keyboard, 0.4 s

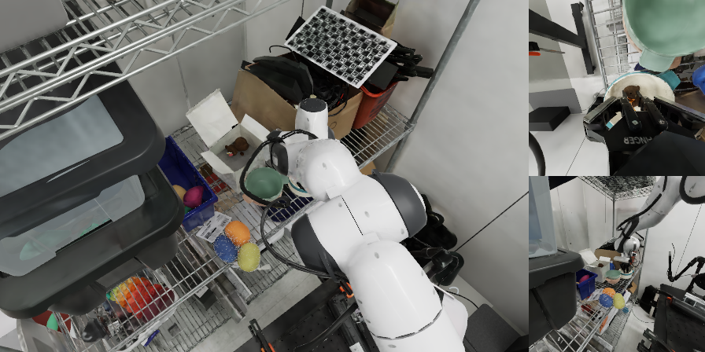R 146 1068 648, 4 100 -7, -51 8 86, 25. Camera 1098, 1 85 53, 100 -1 0

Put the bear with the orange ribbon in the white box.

> a10 r74 x19
